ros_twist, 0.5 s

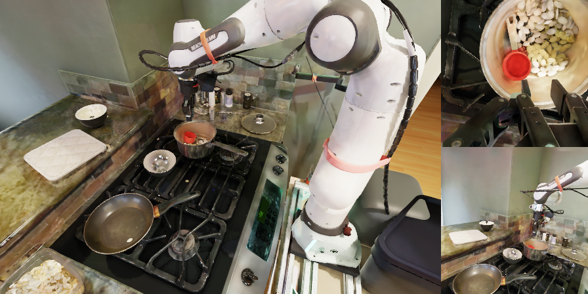R 550 -176 211, 5 2 -100, -27 96 0, 30. Camera 156 477 699, 28 -70 -66, -93 -37 0

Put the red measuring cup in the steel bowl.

twist: {linear: {x: 0.014, y: 0.006, z: -0.178}, angular: {x: 0.14, y: -0.39, z: 0.24}}
gripper: {position: 0.030}
